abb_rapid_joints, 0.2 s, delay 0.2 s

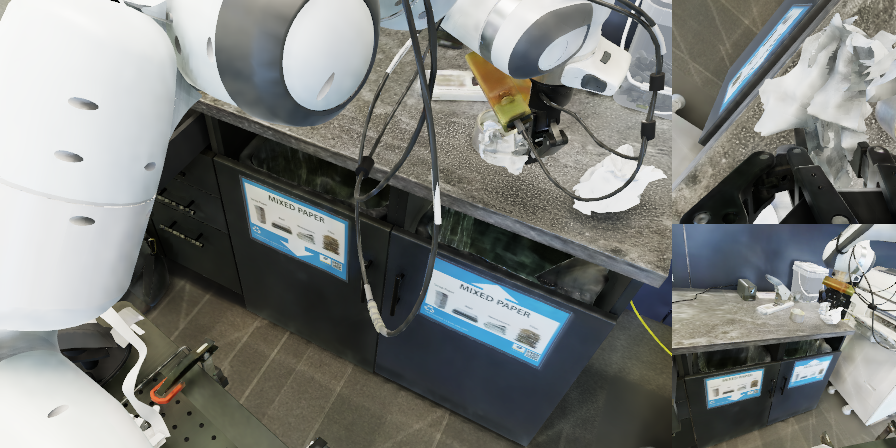R joints 9 38 -15 -87 15 132 22, 742 -42 124, 13 3 -99, 55 83 10, 34. Camera 50 -275 726, 47 44 -76, 68 -73 0
MoveAbsJ [8.7,37.6,-15.4,-87.2,14.6,131.8,21.8], vmax, fine, tool0;
g_MoveTo 34.2;

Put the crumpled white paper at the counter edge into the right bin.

MoveAbsJ [10.1,36.3,-16.8,-88.2,12.3,129.8,23.4], vmax, fine, tool0;
g_MoveTo 0.1;
